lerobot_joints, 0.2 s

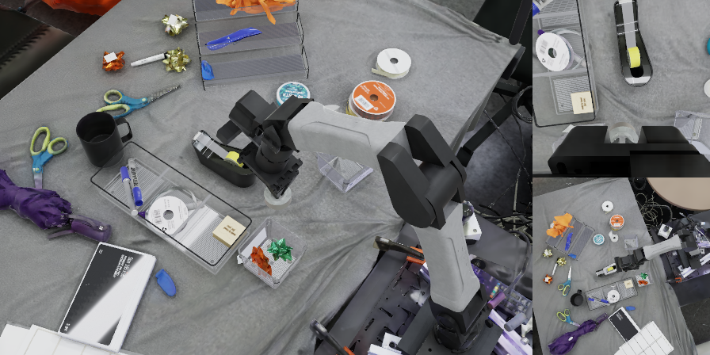R joints -4 117 90 -48 1 2, 402 -34 113, 25 -5 -97, -12 -99 2, 10. Camera 55 479 1151, 32 -43 -85, -80 -59 0
{"j1.pos": -4.4, "j2.pos": 116.7, "j3.pos": 89.8, "j4.pos": -48.4, "j5.pos": 1.5, "j6.pos": 1.9, "grip.pos": 14}

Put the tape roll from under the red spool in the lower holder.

{"j1.pos": -9.5, "j2.pos": 112.3, "j3.pos": 87.7, "j4.pos": -46.4, "j5.pos": -0.5, "j6.pos": -2.4, "grip.pos": 24}
